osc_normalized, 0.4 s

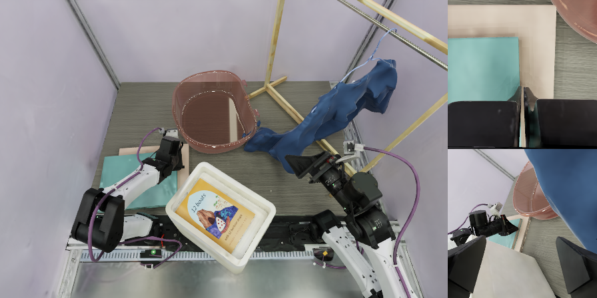R 163 -186 303, 87 49 -5, 30 -62 -72, 89. L 286 230 49, 65 0 -76, 4 -100 3, 0. Camera -171 22 956, 49 1 -87, -1 -100 -2

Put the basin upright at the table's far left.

[0.000, 0.000, 0.000, 0.000, 0.000, 0.000, -1.00, -0.015, 0.079, 0.002, -0.004, 0.018, 0.006, 1.00]
